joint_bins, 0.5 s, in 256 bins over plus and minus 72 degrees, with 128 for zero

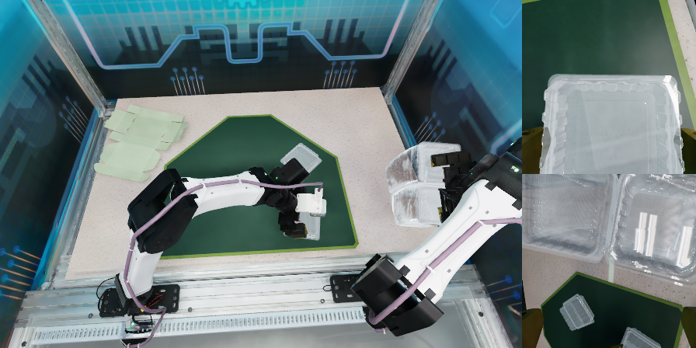R joints -54 58 75 -82 -20 39, 160 -428 263, 52 -13 -85, -86 -8 -51, 92. L joints -60 119 84 -26 22 36, 193 -152 50, -10 -56 -82, -98 19 -1, 82. Camera -136 -6 824, 53 -3 -85, -6 -100 0

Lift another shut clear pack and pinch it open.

171 116 101 157 101 95 254 131 117 139 107 131 129 187
